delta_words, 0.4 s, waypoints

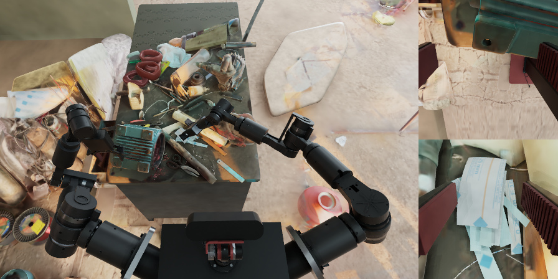R -144 1164 735, -42 84 36, 64 -1 76, 62. L -449 1033 510, -1 100 1, 100 1 2, 86. Camera 1213, -1 86 51, 100 2 0

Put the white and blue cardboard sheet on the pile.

R right 2 up 24 near 4 tipaway 0 open 1 L right 0 tipaway 0
